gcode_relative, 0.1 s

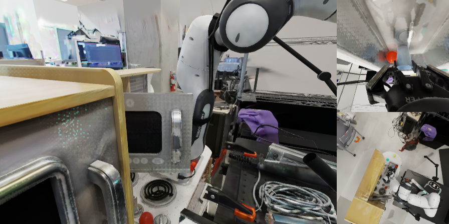R 568 -212 56, -8 -71 -70, 99 -12 0, 48. Camera 283 470 537, 46 -84 -30, -88 -48 0

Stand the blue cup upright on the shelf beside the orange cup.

G91 G1 X-2.1 Y1.8 Z10.2 A0.0 B0.0 C0.0 S8.1
